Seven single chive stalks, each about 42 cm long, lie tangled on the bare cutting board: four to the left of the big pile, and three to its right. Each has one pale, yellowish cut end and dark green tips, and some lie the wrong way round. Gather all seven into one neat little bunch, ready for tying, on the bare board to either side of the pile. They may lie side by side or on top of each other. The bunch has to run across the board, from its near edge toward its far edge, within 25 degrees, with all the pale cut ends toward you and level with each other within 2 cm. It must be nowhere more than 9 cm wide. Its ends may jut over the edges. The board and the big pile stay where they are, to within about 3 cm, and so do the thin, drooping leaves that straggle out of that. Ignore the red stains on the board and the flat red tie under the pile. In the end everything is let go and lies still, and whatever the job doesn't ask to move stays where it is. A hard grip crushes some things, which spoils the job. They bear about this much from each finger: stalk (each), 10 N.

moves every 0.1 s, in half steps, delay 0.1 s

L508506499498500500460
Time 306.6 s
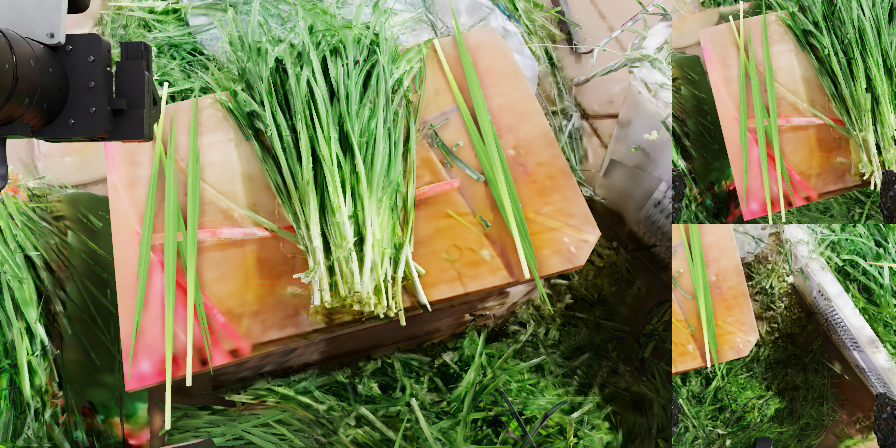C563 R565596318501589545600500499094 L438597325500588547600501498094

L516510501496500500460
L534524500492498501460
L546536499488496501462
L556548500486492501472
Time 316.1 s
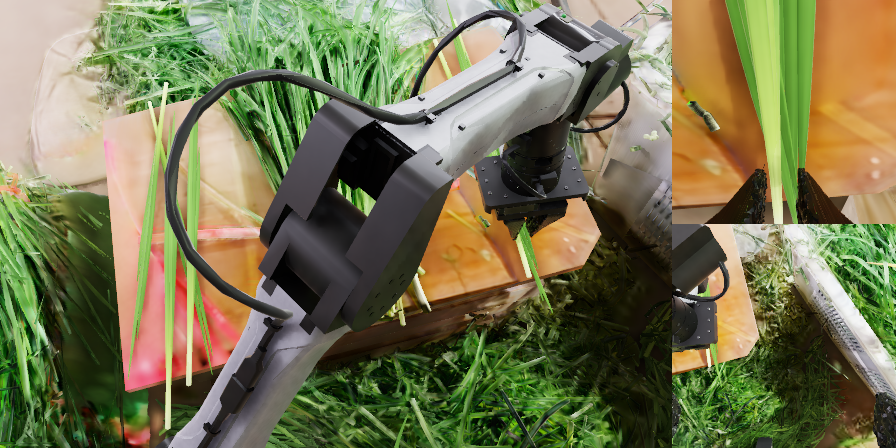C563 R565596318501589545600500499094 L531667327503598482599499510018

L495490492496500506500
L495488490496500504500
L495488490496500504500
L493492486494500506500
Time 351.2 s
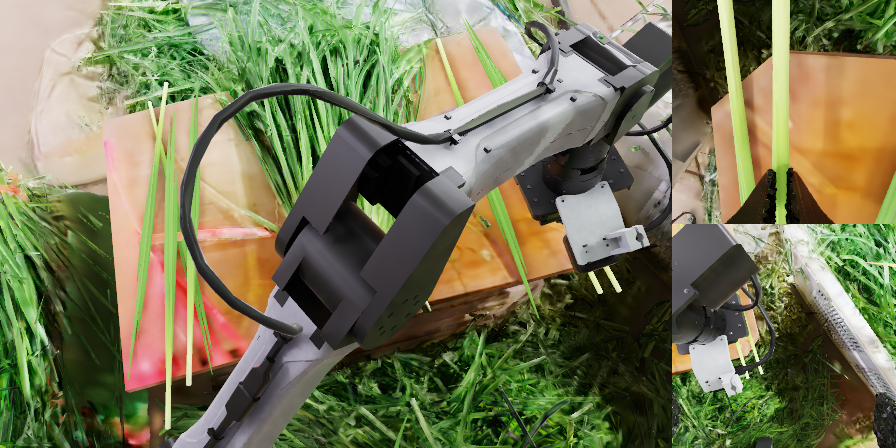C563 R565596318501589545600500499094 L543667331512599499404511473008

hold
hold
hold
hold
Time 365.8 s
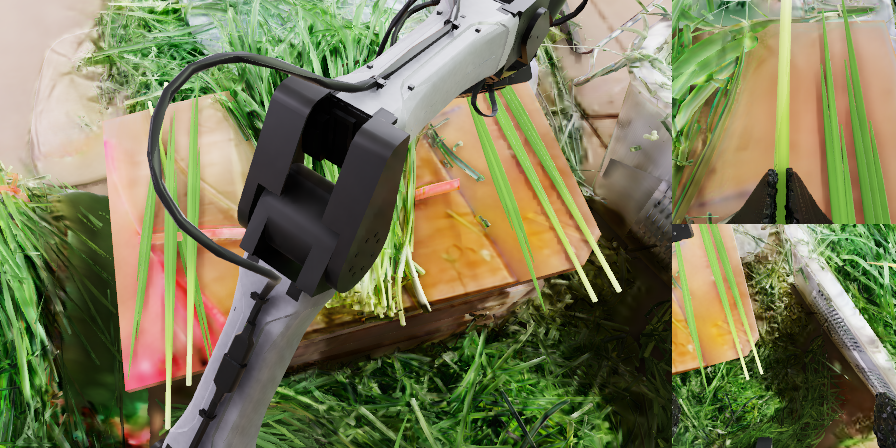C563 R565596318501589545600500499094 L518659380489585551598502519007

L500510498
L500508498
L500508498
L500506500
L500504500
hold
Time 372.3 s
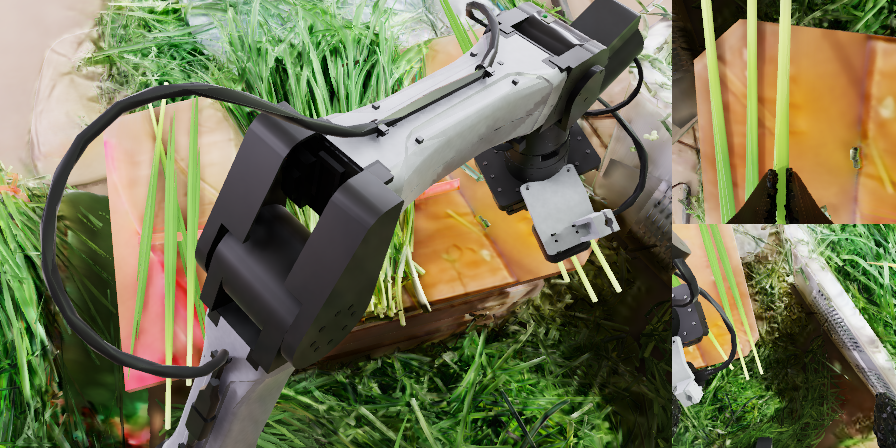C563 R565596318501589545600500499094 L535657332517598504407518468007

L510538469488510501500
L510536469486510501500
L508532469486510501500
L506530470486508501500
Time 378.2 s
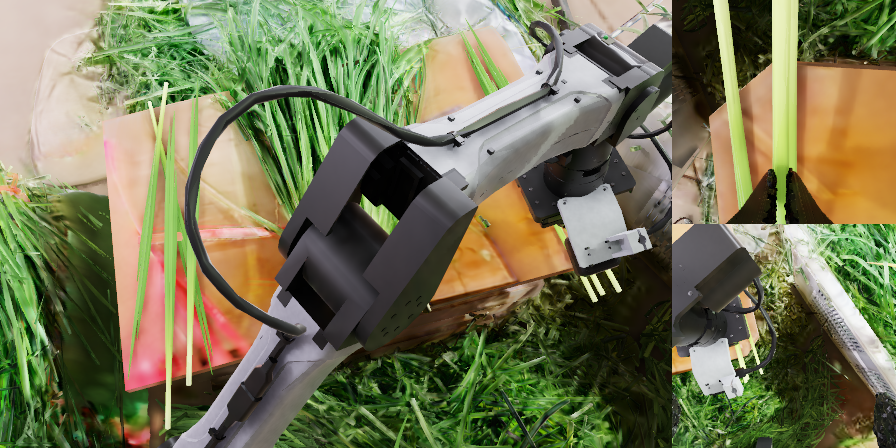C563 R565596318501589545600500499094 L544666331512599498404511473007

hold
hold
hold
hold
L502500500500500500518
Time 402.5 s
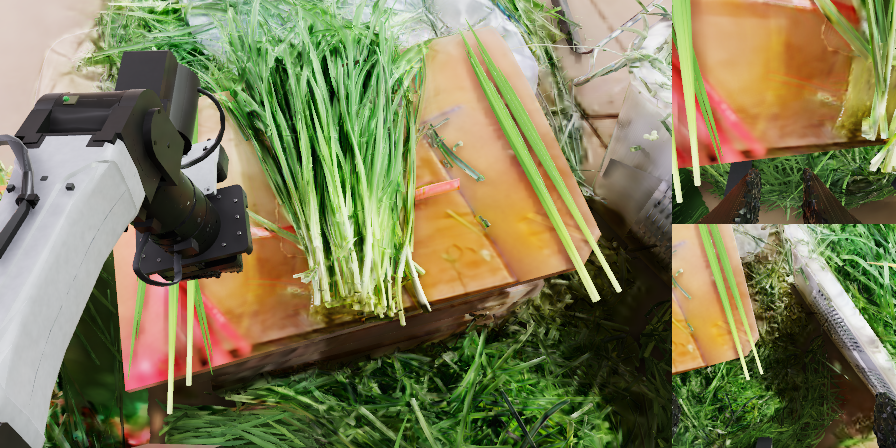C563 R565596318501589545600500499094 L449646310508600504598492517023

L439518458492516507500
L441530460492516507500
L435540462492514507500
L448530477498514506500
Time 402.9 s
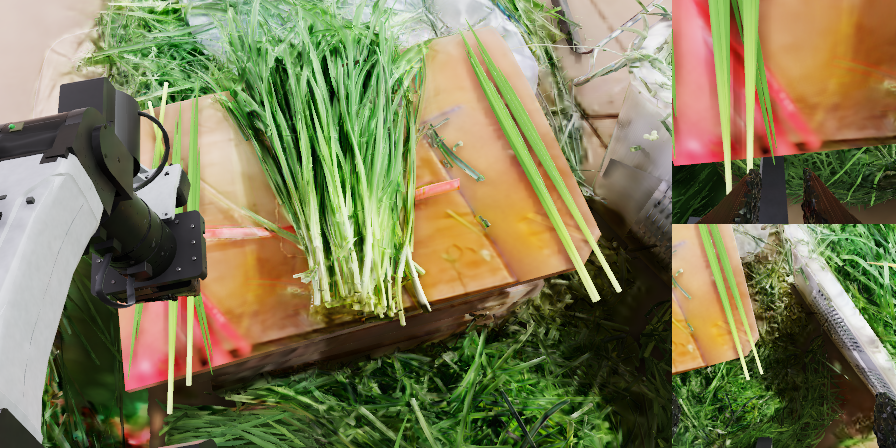C563 R565596318501589545600500499094 L439650304504600498599496515023

L461530493502514506500
L472534498502514504500
L476536498502510502500
L480534497502508502500
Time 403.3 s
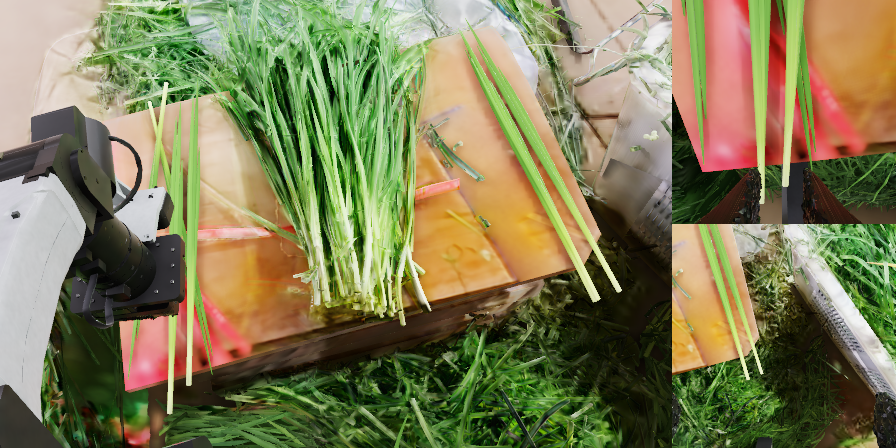C563 R565596318501589545600500499094 L434655302502600499599498511023

L484530499502506502500
L488524501
L488522501
L490522499
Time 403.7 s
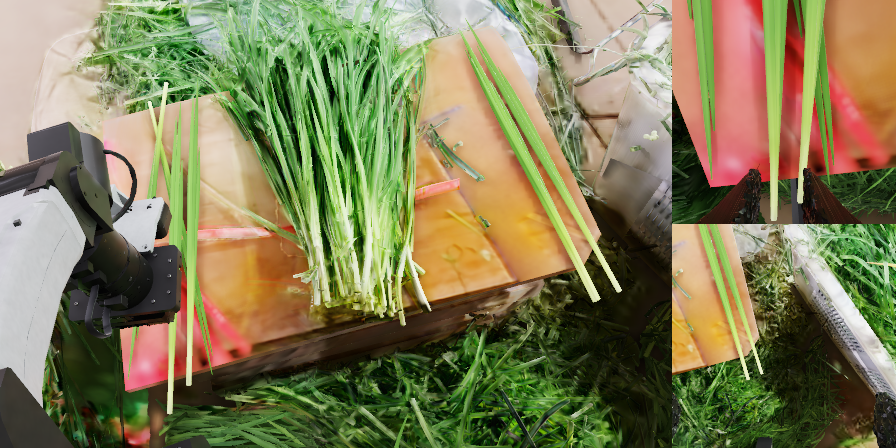C563 R565596318501589545600500499094 L432658302500600500600500510023

L492524497
L492524495
L494520496
L496514496
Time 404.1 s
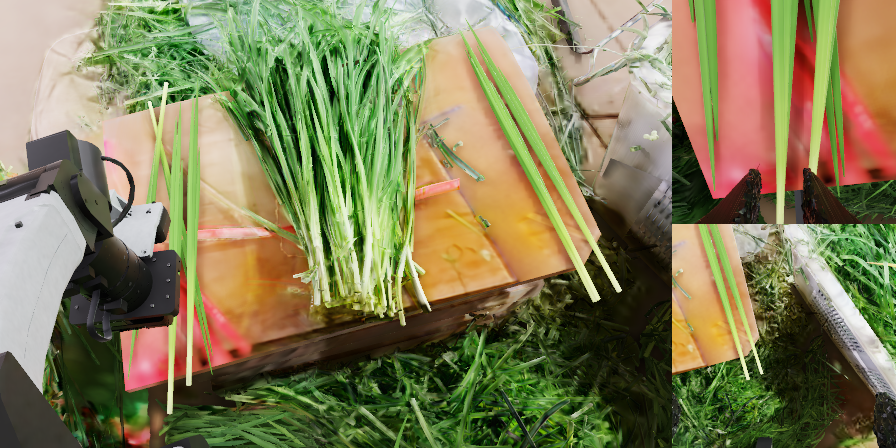C563 R565596318501589545600500499094 L431661302500600500600500510023

L498508498
L498506496
L500506494
L500506494
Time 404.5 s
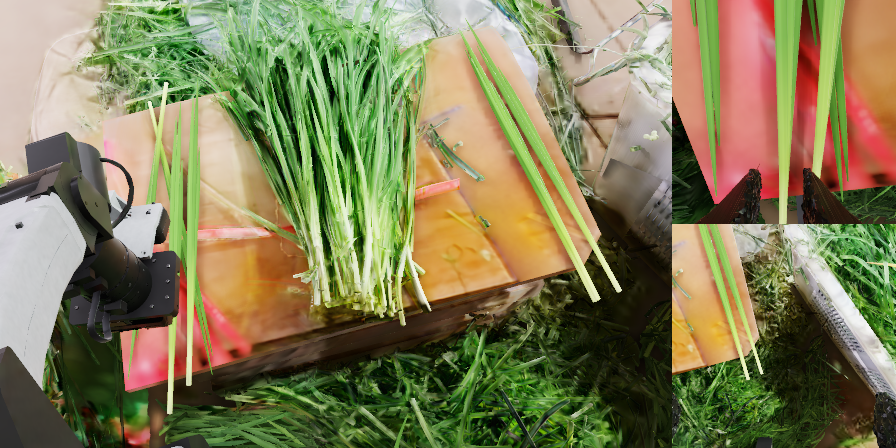C563 R565596318501589545600500499094 L430661302500600500600500509023

L500506494
L502506496
hold
hold
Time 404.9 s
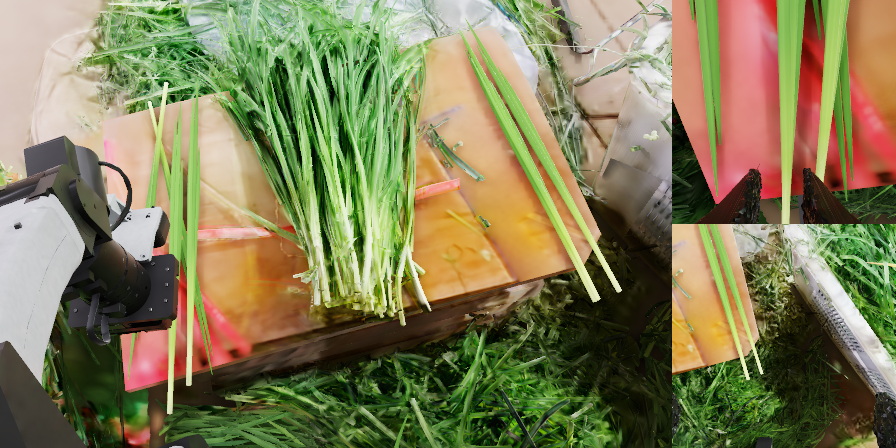C563 R565596318501589545600500499094 L430662302501600499600500508023

hold
hold
L502508502
L504516502
L504524500
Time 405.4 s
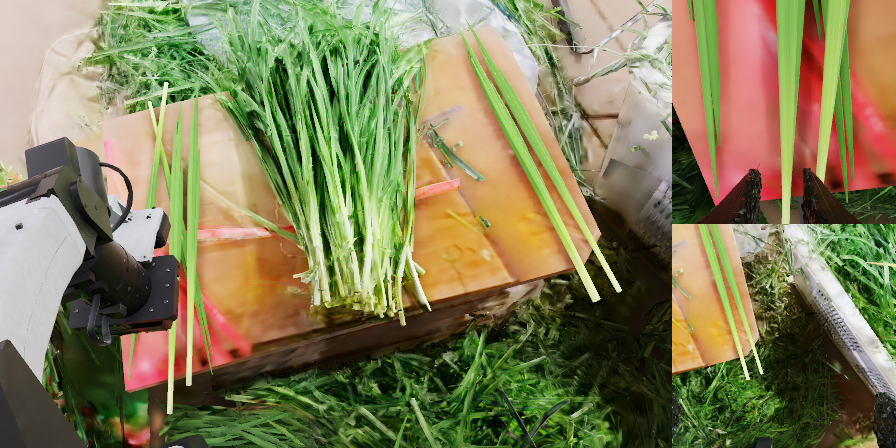C563 R565596318501589545600500499094 L430663301501600499600499508023

L502526502
L502522506
L501518508
L501516508
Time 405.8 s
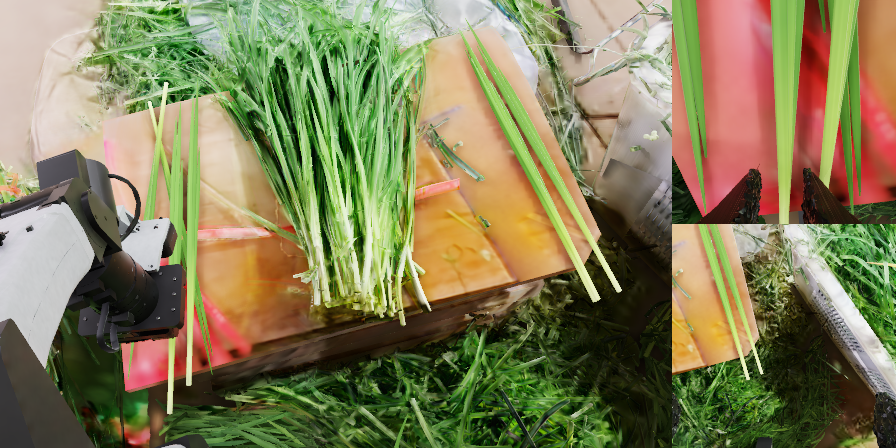C563 R565596318501589545600500499094 L431667301501600498600499508023

L501516508
L500516506
L500516506
L500512506
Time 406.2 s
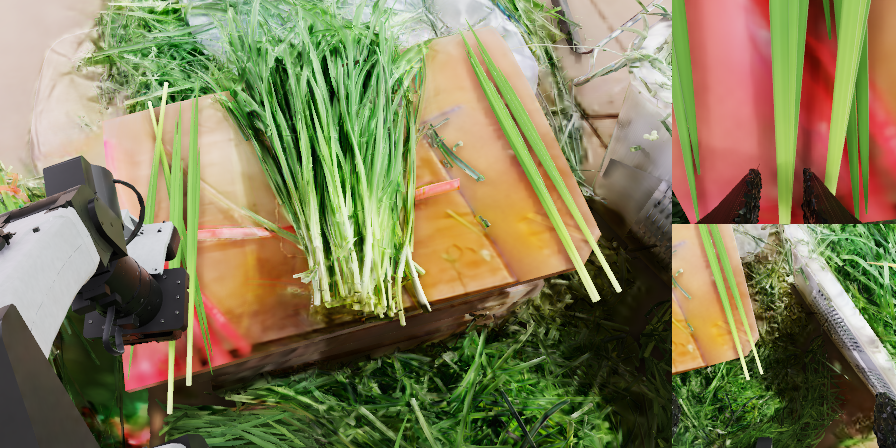C563 R565596318501589545600500499094 L431670301501600499600499508023

L500508506
L500504506
L502502504
hold
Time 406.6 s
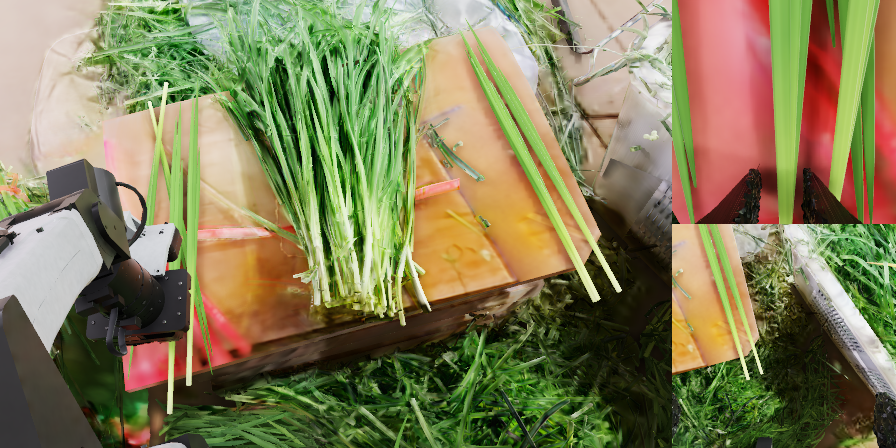C563 R565596318501589545600500499094 L430671302501600499600499508023

hold
hold
hold
L502502500
L500504500
L500504500
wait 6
L500504498
hold
hold
hold
hold
hold
L502504498498500500485
L502504498498500500485
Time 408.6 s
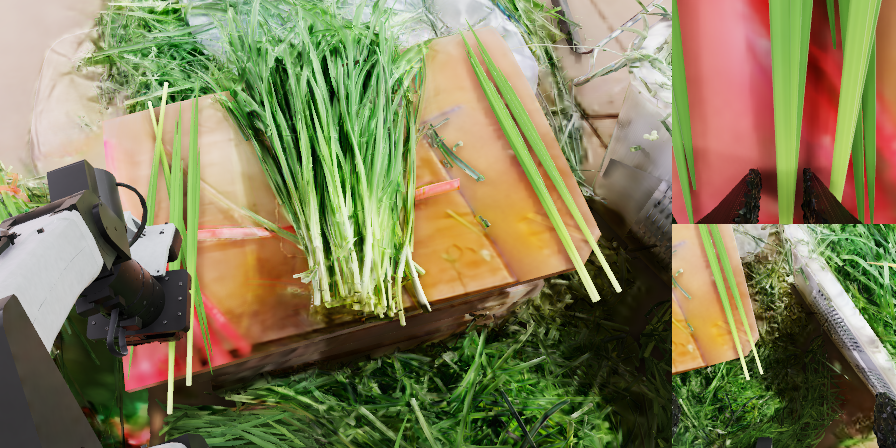C563 R565596318501589545600500499094 L430671302500600499600500508015

L504502498498500498492
L500500500500500500500
hold
hold
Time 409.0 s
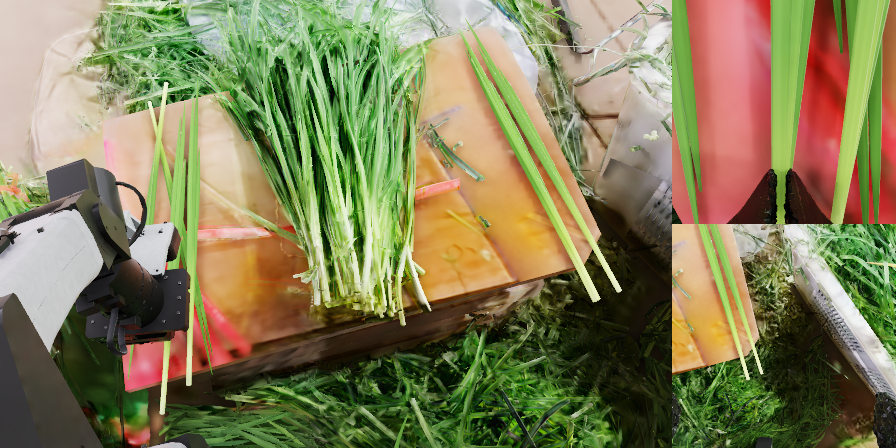C563 R565596318501589545600500499094 L430671302500600500600500508006

L500500500500500500508
L502492498
L502486498
L500464500
L500444500
L500430500
L498422504
L500436502
L502452498
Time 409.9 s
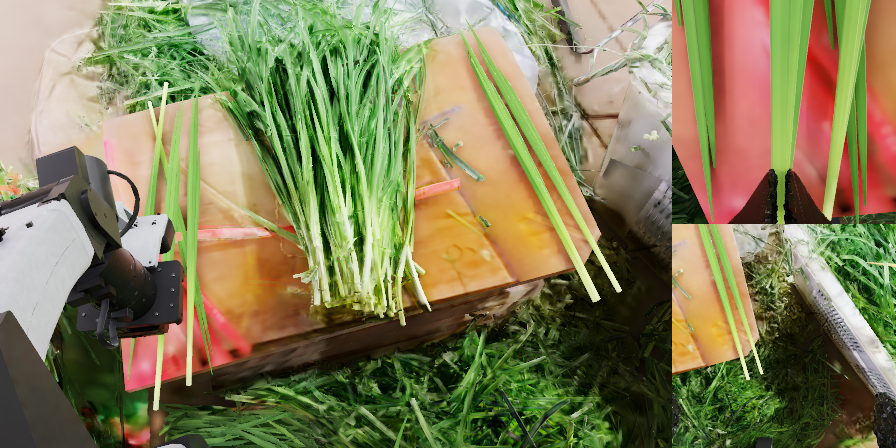C563 R565596318501589545600500499094 L429665302499600500600501509006

L502464496
L502466500
L500466504
L498466506
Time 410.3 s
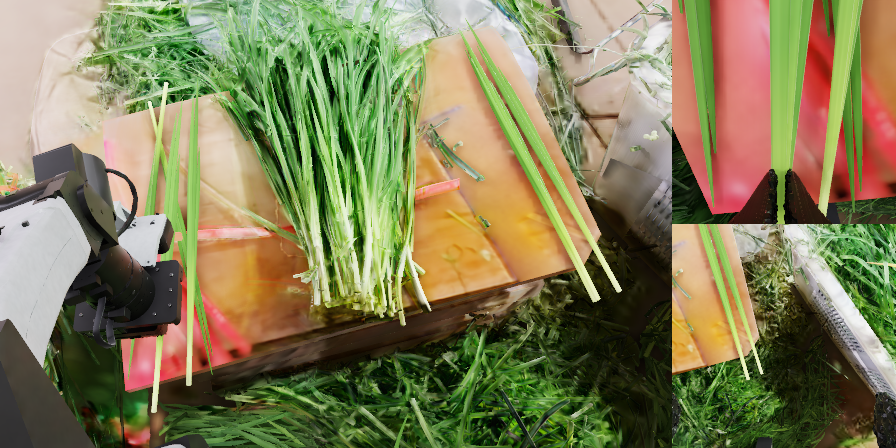C563 R565596318501589545600500499094 L430664301500600498600500509006

L498472506
L500482502
L502494498
hold
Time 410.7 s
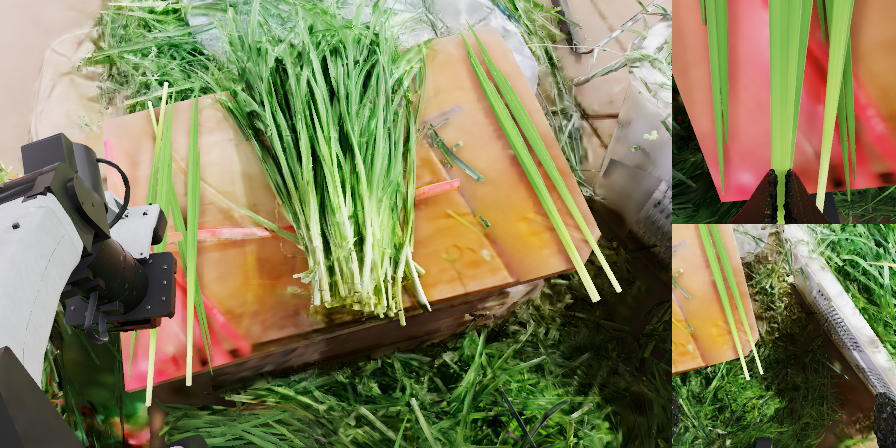C563 R565596318501589545600500499094 L430661302499600500600501509006

hold
hold
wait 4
L504486504
L508474505
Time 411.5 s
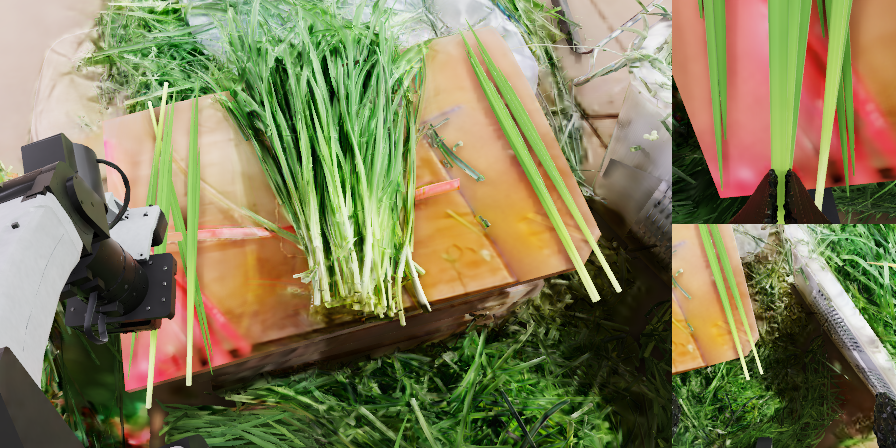C563 R565596318501589545600500499094 L430660302499600499600501509006

L520442505
L530418502
L560406504498496494500
L584408500493492492500
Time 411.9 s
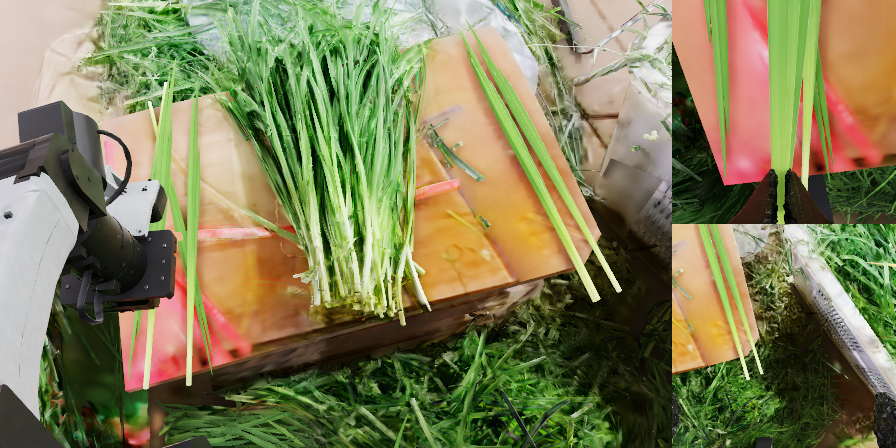C563 R565596318501589545600500499094 L433648307498600505600502506006

L598440496489490489500
L596470492487484489500
L588490492487482491500
L560500494489482493500
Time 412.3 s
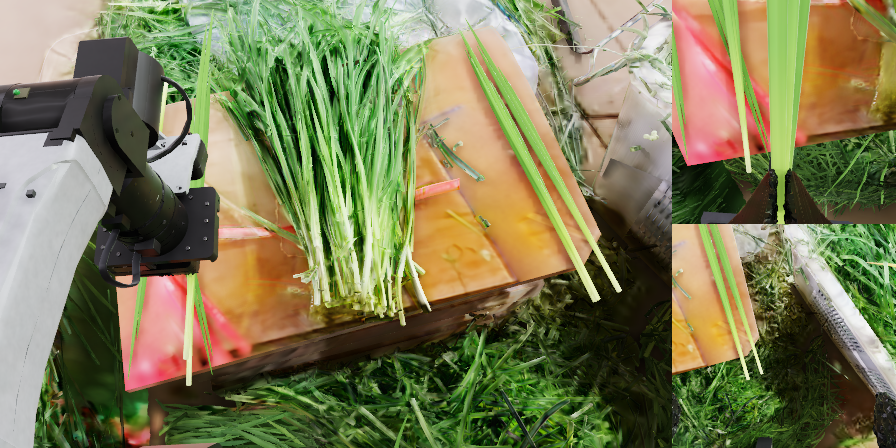C563 R565596318501589545600500499094 L450639309502600504600498505006

L560506504492482495500
L567510512492484495500
L581510519494486494500
L563510516494488494500
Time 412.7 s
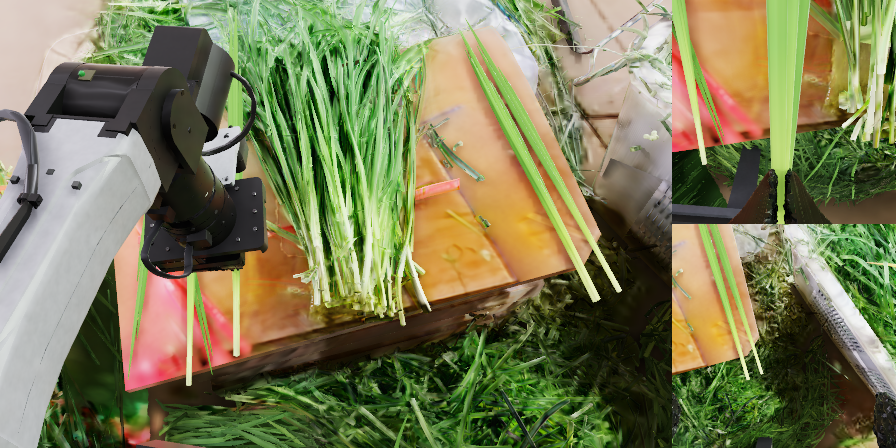C563 R565596318501589545600500499094 L461638309504600502600495508006

L561510520498484494500
L568510528500484494500
L582510535502486494500
L568510532502490494500
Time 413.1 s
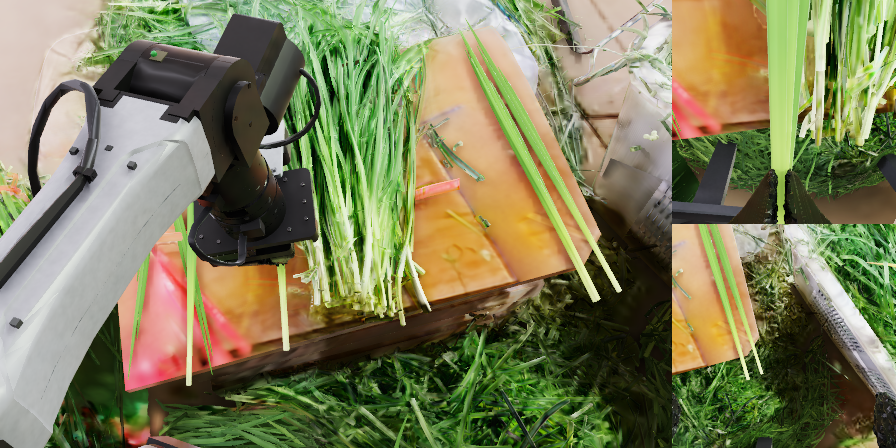C563 R565596318501589545600500499094 L472638310506600500599494512006

L568512536504488494500
L575510537504486494500
L589512540503488492500
L572512535504490494500
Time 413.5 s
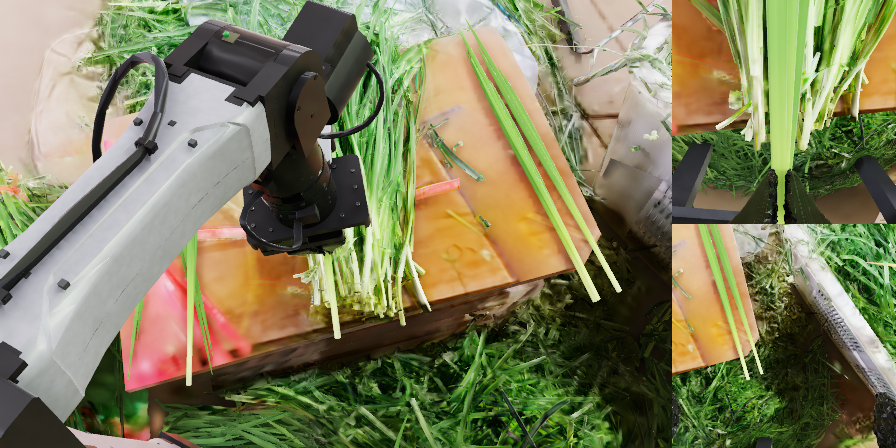C563 R565596318501589545600500499094 L483638313508600501599492514006

L570514535503488492500
L577512537504488494500
L593514540503490492500
L574514535504490494500
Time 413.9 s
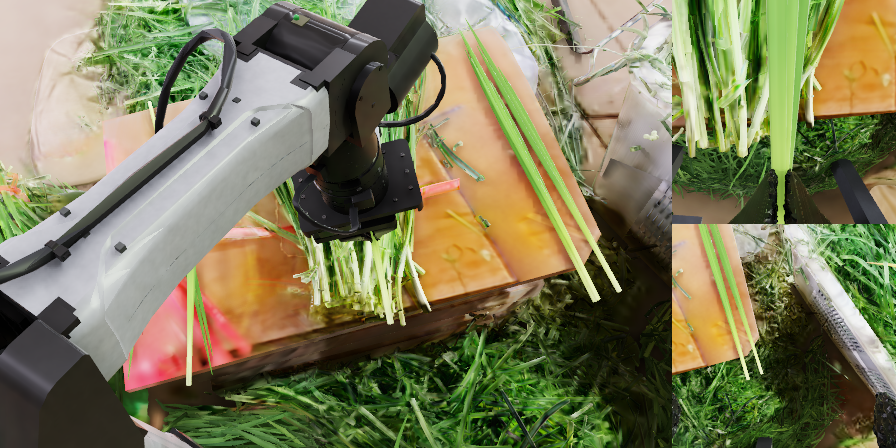C563 R565596318501589545600500499094 L494638316511599502598489517006

L572516533503490492500
L576514535503488492500
L593516538503490492500
L578518533504492494500
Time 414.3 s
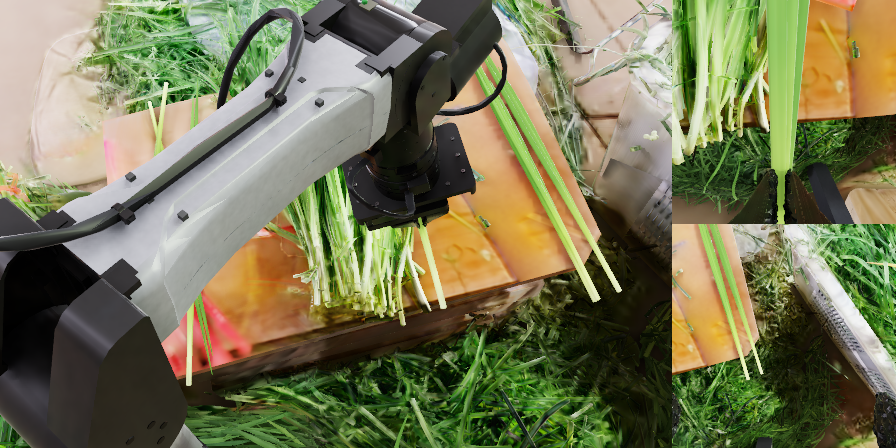C563 R565596318501589545600500499094 L505637319514599504597486520006

L576520533504492494500
L578518535504490494500
L593516540503490492500
L574520531504492494500
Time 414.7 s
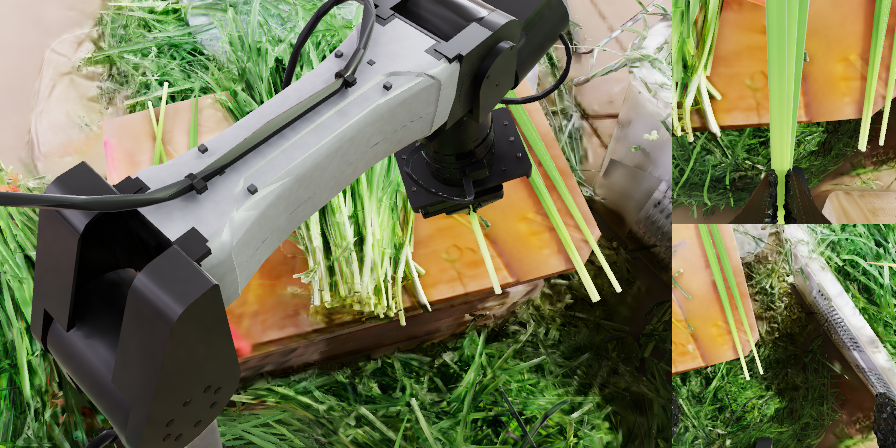C563 R565596318501589545600500499094 L517637323517598506596483522006

L572524531502490494500
L576526533502490494500
L593526538504490494500
L574530527502494496500
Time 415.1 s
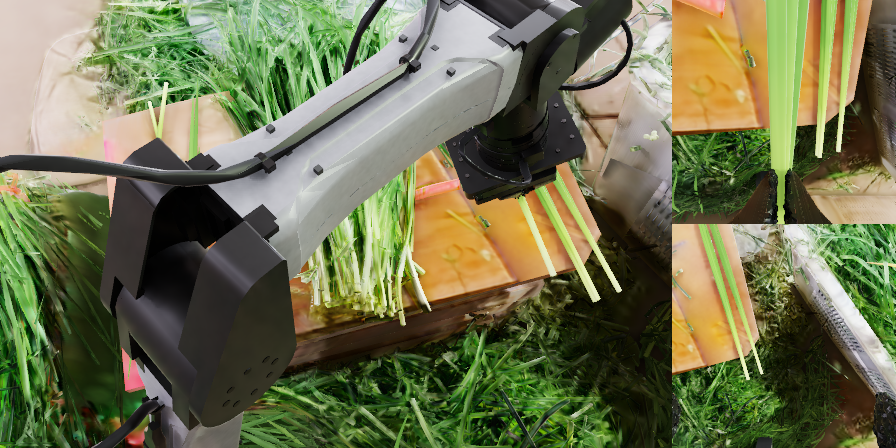C563 R565596318501589545600500499094 L529637326520598508594478525006

L568546524500494498500
L566556528500492498500
L576564533502492496500
L564586528502494498500
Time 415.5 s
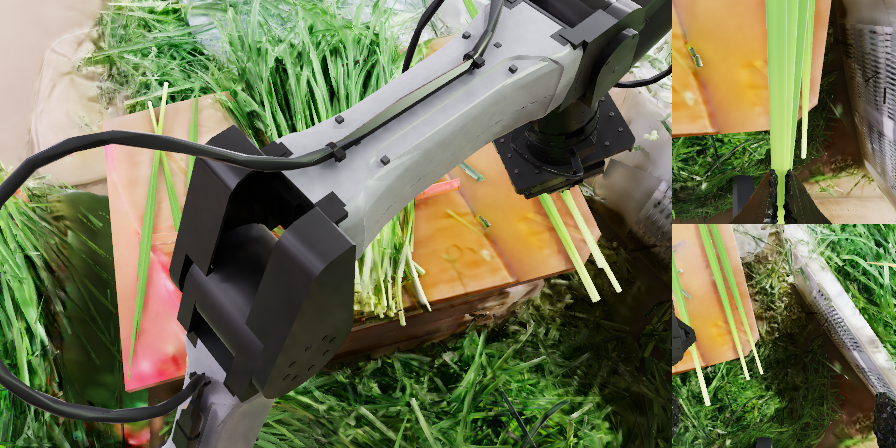C563 R565596318501589545600500499094 L539641328522597508593477527006

L550596523504494498500
L534590522504496498500
L521594521
L515596517
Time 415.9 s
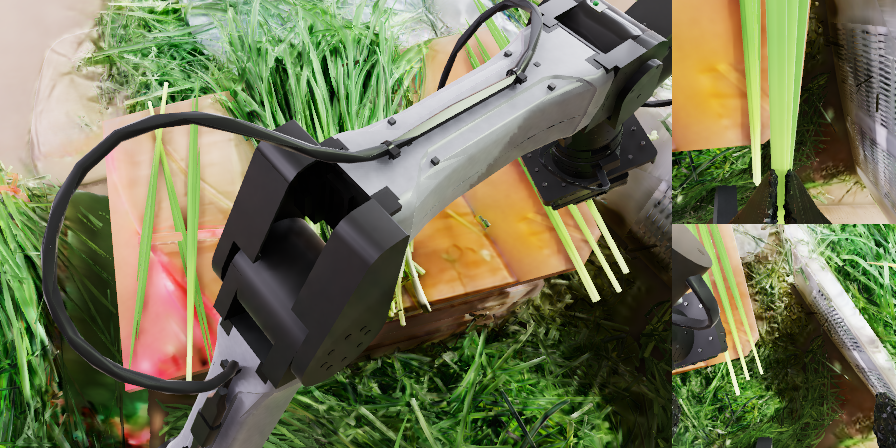C563 R565596318501589545600500499094 L544649330524597509593475528006

L511594515
L509582513
L509574513
L505570512
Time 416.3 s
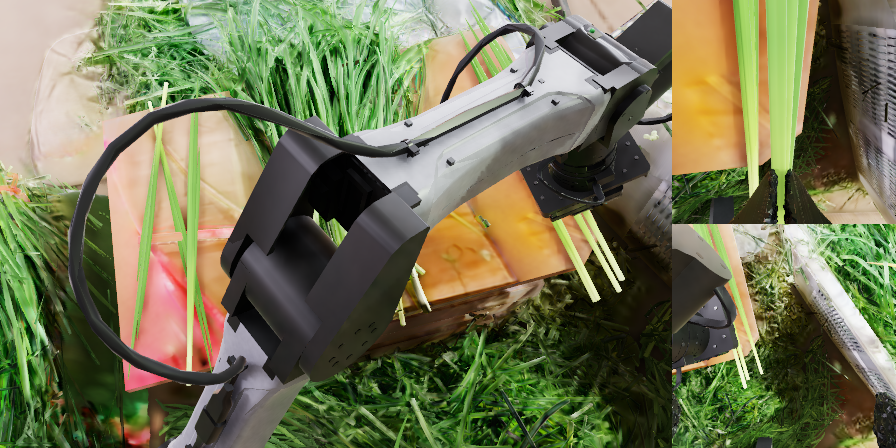C563 R565596318501589545600500499094 L545655330524597509592474528006

L503572508
L500574506
L501570508
L501568508
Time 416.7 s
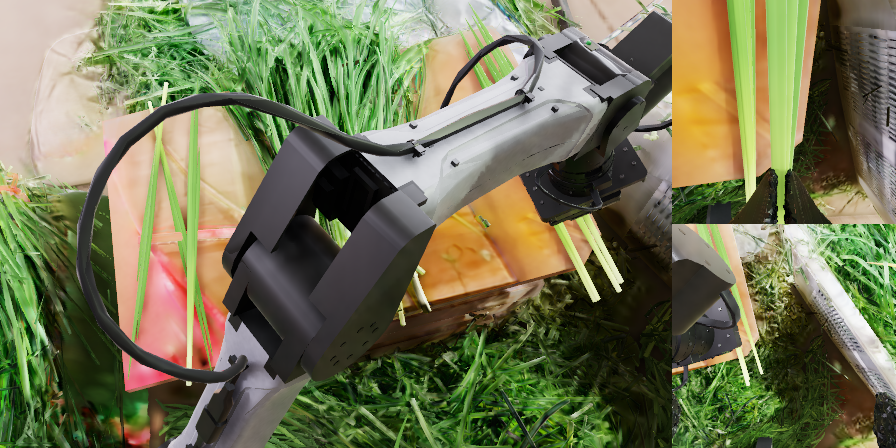C563 R565596318501589545600500499094 L546658330525596509592474528006

L500570506
L498566506
L496562504
L496556504
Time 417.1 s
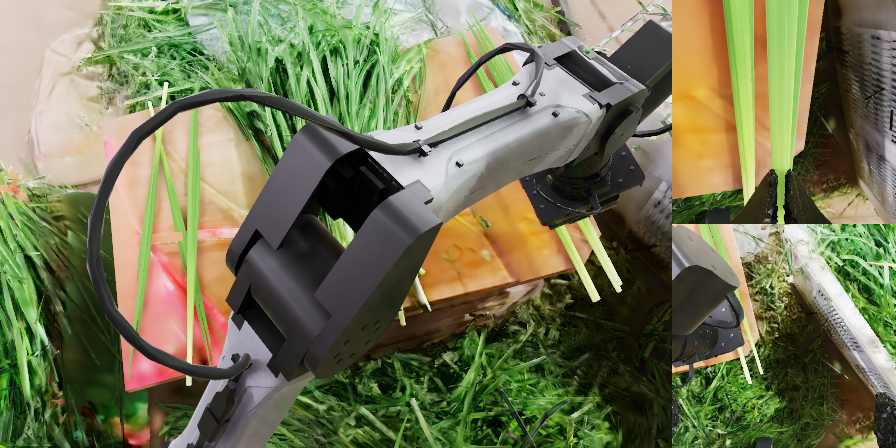C563 R565596318501589545600500499094 L546660331525596510592473528006

L496554504
L496552504
L496552504
L496546502
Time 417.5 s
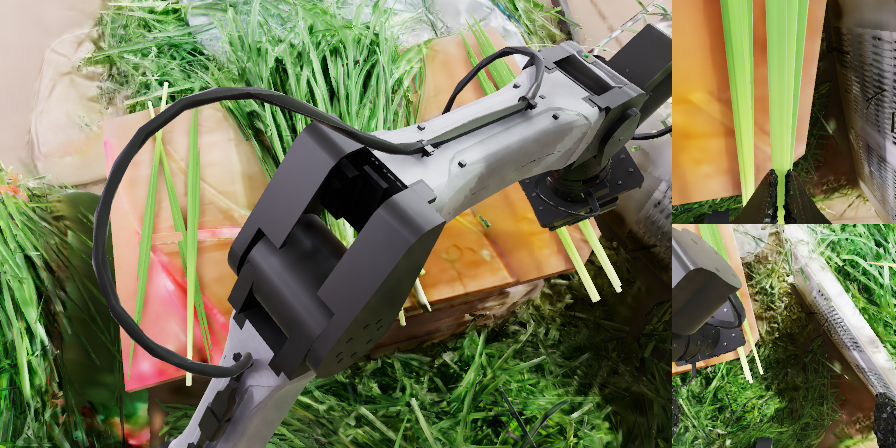C563 R565596318501589545600500499094 L546663331524597509592474528006

L496528504
L498508506
L500496506
L500496504
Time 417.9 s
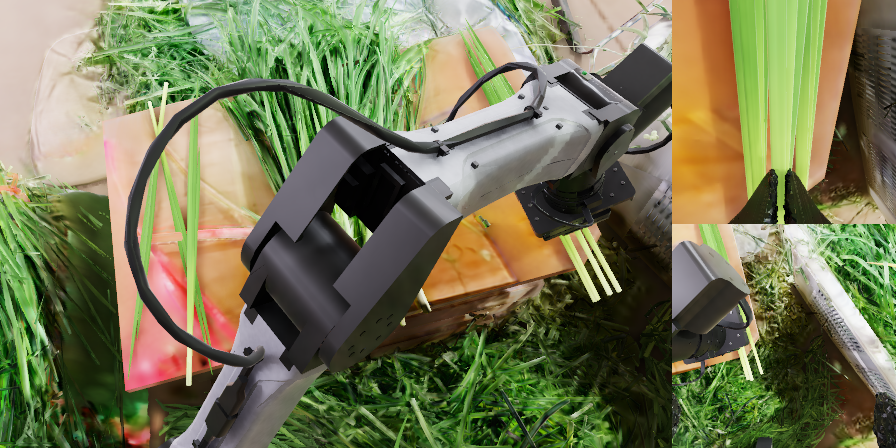C563 R565596318501589545600500499094 L546667331523597509593476529006

hold
hold
hold
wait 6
L498498498500498500514
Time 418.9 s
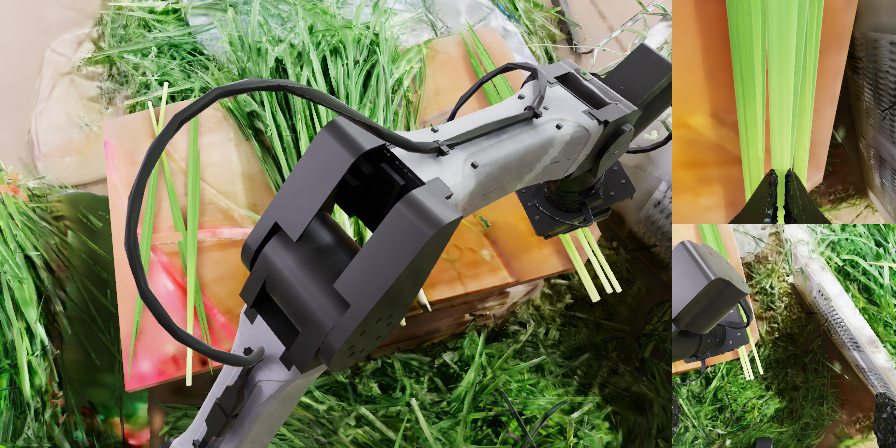C563 R565596318501589545600500499094 L546667331522597510593476529006

L498498498500498500514
L498498498500500500508
hold
hold
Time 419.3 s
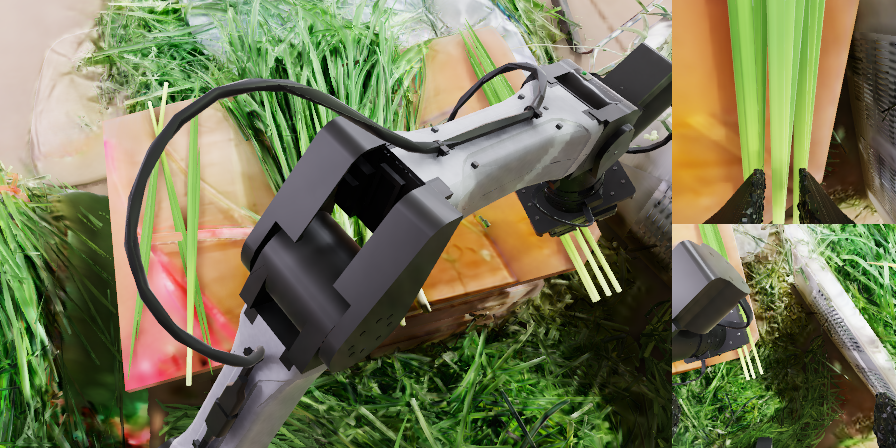C563 R565596318501589545600500499094 L546667331522597510593476529019

hold
L500488500502500498500
L502478500504500496500
L504452504507500491500
L509426507511500485500
L488394503513502483500
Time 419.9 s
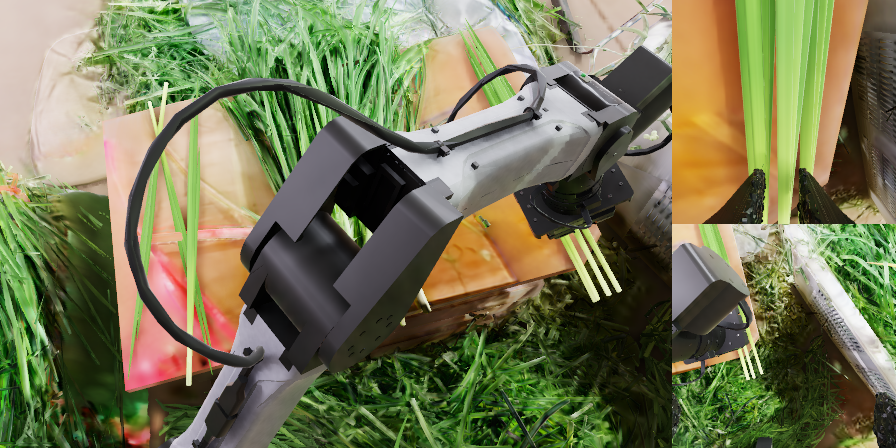C563 R565596318501589545600500499094 L545666331523597510592476529019

L468372498513502483500
L441390490507504488500
L425418485502506494500
L408452480494506502500
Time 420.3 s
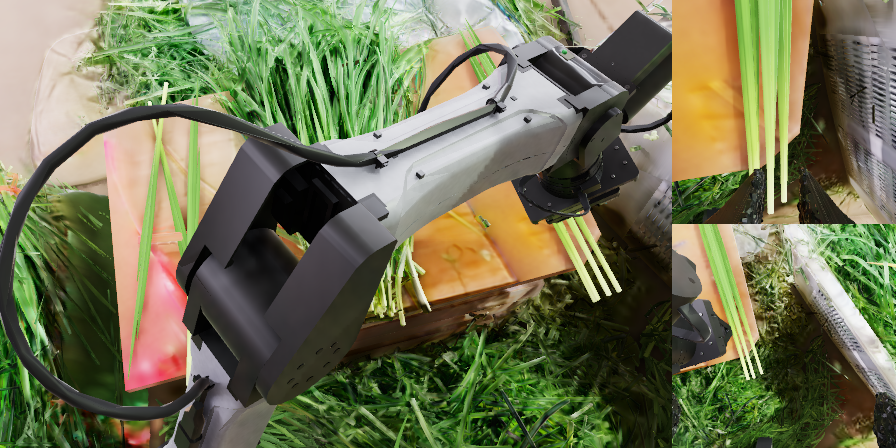C563 R565596318501589545600500499094 L540650330530594517591467526019

L427474481490506505500
L430480475488508505500
L426478471488510503500
L412476466488512503500
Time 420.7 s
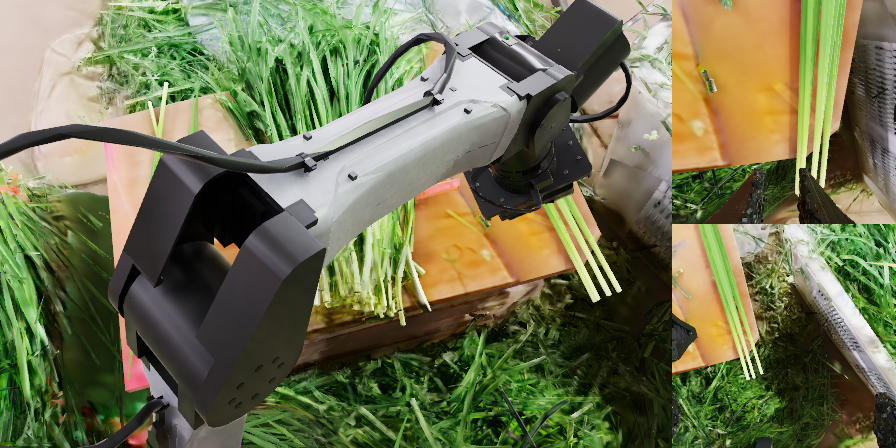C563 R565596318501589545600500499094 L528649327525596512592473527019

L428472473492510501500
L430474473492510499500
L428480469490512499500
L413486464486510501500
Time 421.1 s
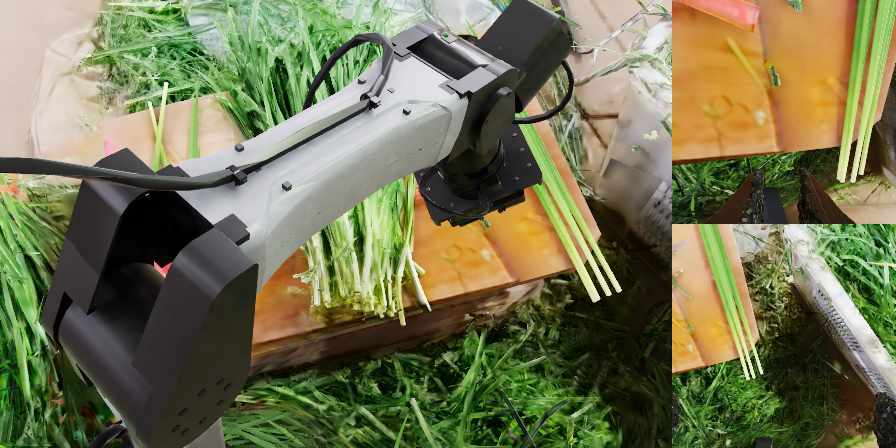C563 R565596318501589545600500499094 L517647324523597509594476526019

L430484471488510501500
L432484468490510501500
L430486465488512501500
L413488458486512503500
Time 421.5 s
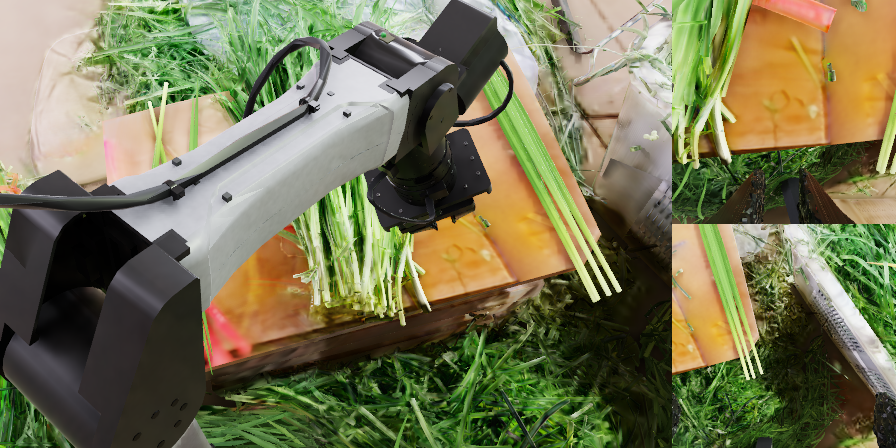C563 R565596318501589545600500499094 L505647322520598505595480525019

L432486466488510501500
L432486464490512501500
L429488461490512501500
L415490455488512503500
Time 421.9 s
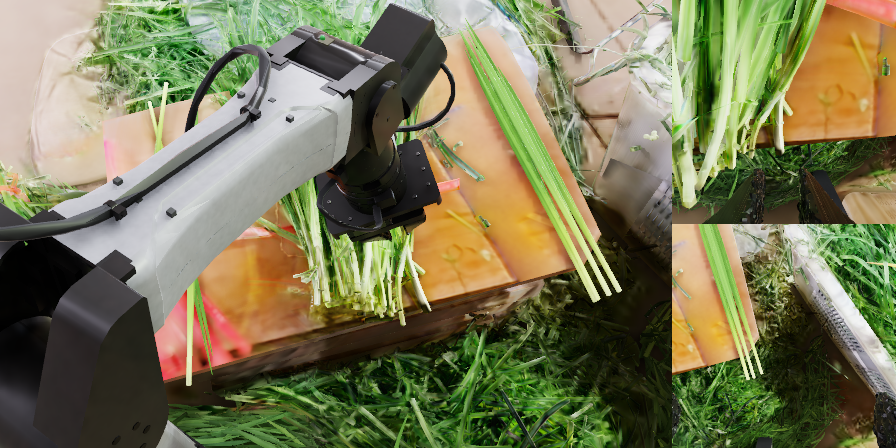C563 R565596318501589545600500499094 L493646319517599501596483523019

L431486462490510501500
L431488462490512501500
L427490461488512503500
L413492456488512503500
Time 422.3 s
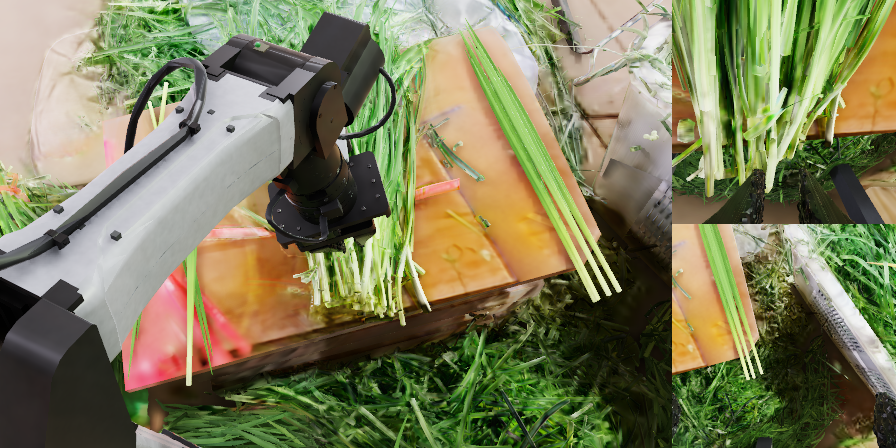C563 R565596318501589545600500499094 L481646316514599498597487522019

L431490460490512503500
L433490458490512503500
L429490459490514505500
L411494456488512507500
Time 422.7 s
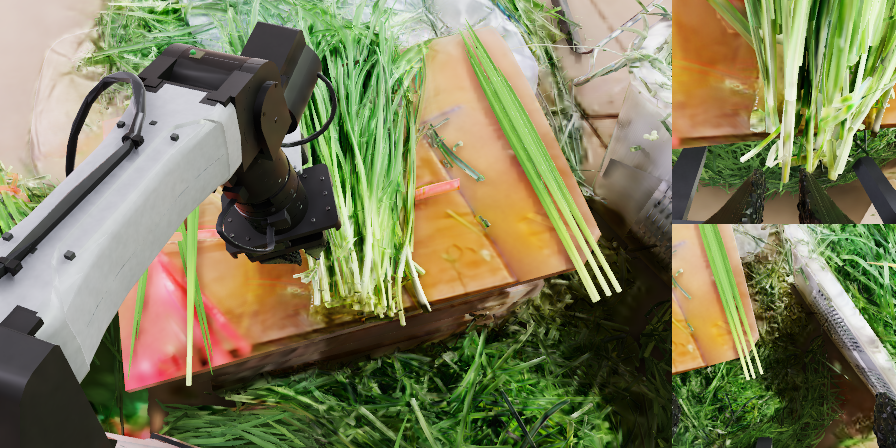C563 R565596318501589545600500499094 L471645313513599495597489519019

L427492459490512507500
L427494457490514507500
L425498457490514507500
L411500454490512507500
